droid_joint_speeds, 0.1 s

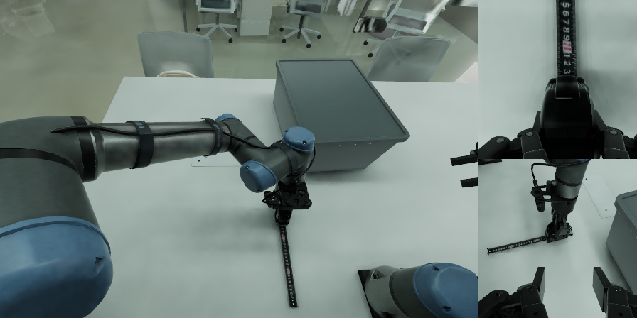R joints -105 -47 -121 -103 136 -92, 202 -477 384, 18 69 -70, 97 -25 -1, 47. L joints -144 -129 -80 -65 78 126, 251 -190 53, -22 -6 -97, 1 100 -6, 45. Camera 2 -5 721, 57 -5 -82, -3 -100 4

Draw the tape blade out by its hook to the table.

[0.00, 0.00, 0.00, 0.00, 0.00, 0.00, 0.46, 0.18, 0.35, -0.71, 0.92, -0.41, 0.07, 0.72]
